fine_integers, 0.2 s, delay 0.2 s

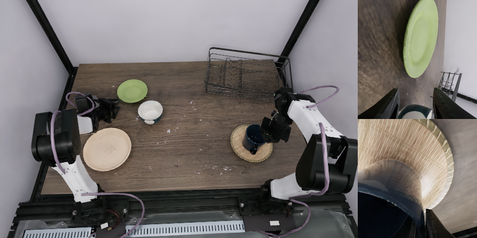R 228 -343 91, -1 3 -100, -50 -87 -2, 7. L 447 275 66, 75 -47 -46, 42 -19 89, 31. Camera -152 34 860, 54 -3 -84, -5 -100 1
22790,-34275,9140,-30145,8034,259,745,44691,27520,6556,18046,10662,5882,3147

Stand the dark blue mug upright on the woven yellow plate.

23557,-34404,7829,-30051,7841,66,0,45909,28151,7004,17987,10944,6643,3190
